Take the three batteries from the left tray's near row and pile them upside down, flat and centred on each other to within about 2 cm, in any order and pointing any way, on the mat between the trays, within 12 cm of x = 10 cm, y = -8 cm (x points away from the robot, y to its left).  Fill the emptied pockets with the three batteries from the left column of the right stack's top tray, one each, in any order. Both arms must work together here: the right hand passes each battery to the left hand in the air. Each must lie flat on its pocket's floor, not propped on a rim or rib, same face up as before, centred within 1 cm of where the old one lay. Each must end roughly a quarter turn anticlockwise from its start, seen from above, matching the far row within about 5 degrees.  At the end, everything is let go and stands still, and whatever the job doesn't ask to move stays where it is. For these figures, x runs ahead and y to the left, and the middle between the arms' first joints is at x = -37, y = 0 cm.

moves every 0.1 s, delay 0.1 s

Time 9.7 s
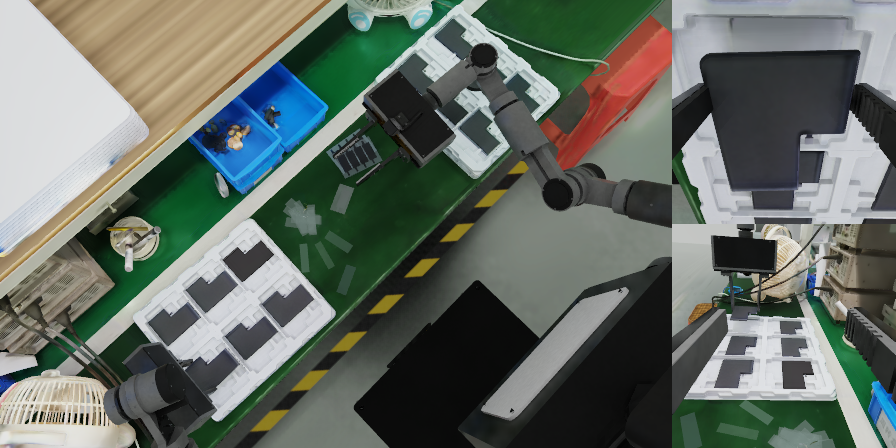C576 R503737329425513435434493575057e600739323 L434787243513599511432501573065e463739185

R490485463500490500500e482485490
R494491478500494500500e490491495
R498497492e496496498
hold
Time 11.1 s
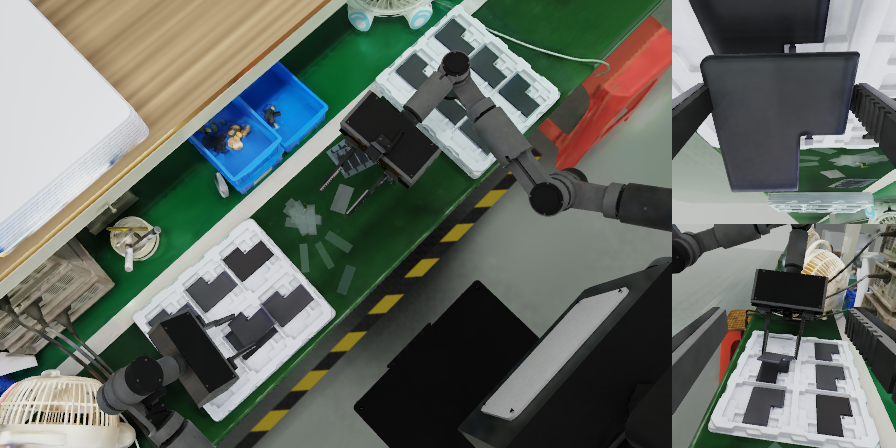C576 R499732315434513426425494566057e593733319 L458786270551576540438500579065e471741197

L567449581536499466490e532499538
L559441574534496467490e533496536
L547438562531493470490e532495532
L533443548526492474490e528495525
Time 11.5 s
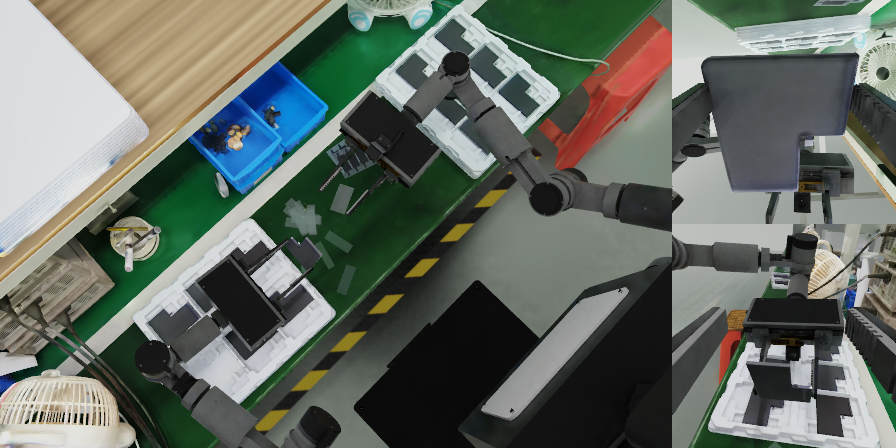C576 R499732315434513426425494566057e593733319 L485765303572514568433490574065e485741212

L522457534518493480490e520494519
L512474519510496488490e512496511
L504491507504499496490e502498504
L500498501
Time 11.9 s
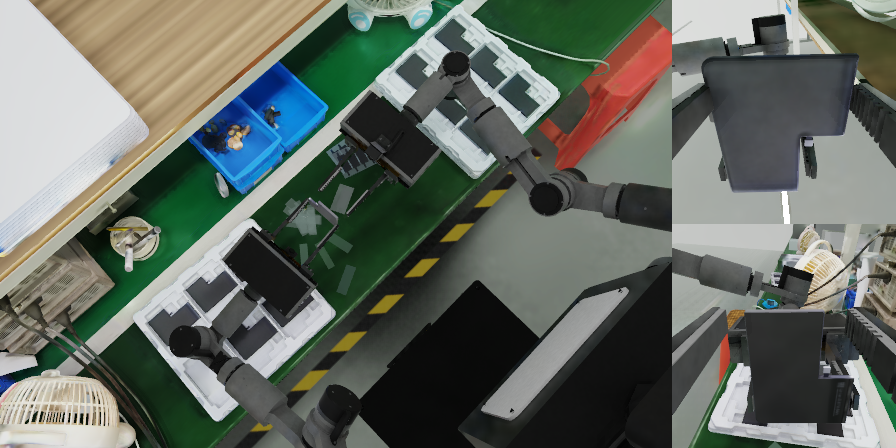C576 R499732315434513426425494566057e593733319 L494749316566479572425491566065e493739220

hold
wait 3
L503497503500500499490
L506494505501500498490
L505493505
